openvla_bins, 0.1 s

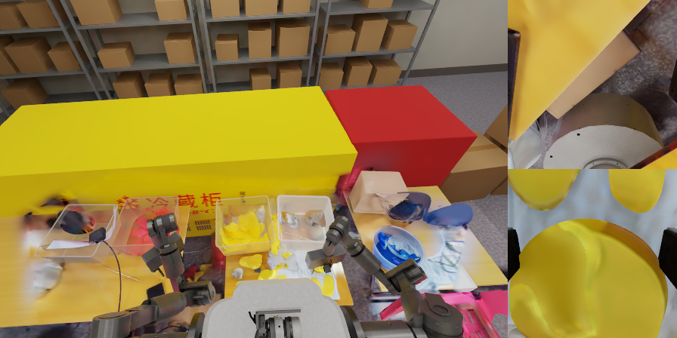R 322 486 1209, 2 70 71, -98 17 -13, 80. L -382 452 1159, 3 74 67, 71 -49 51, 94. Camera 1266, -3 -70 -71

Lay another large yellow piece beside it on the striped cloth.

133 131 136 128 129 128 204 128 128 128 128 128 128 254
